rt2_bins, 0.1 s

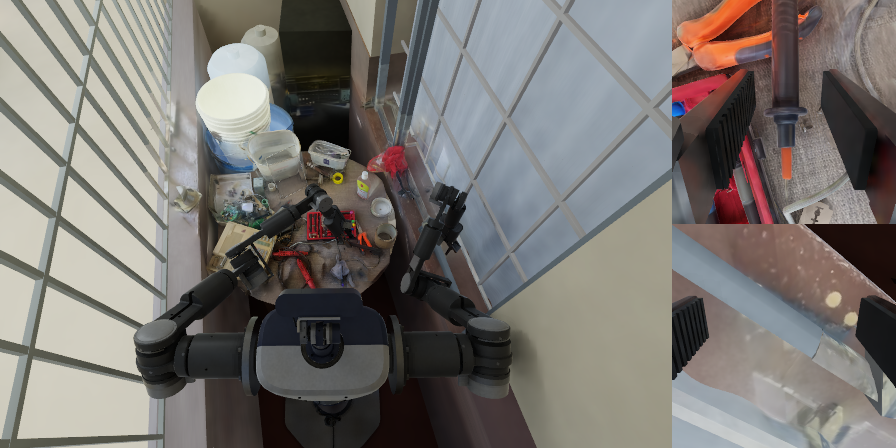R 462 -428 115, 2 -3 -100, 68 74 -1, 74. L 522 -85 57, -11 -40 -91, -97 26 0, 36. Camera -151 -33 1369, 50 0 -87, -1 -100 -1

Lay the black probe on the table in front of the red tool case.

0 128 128 128 128 128 128 2 128 127 123 128 128 128 125
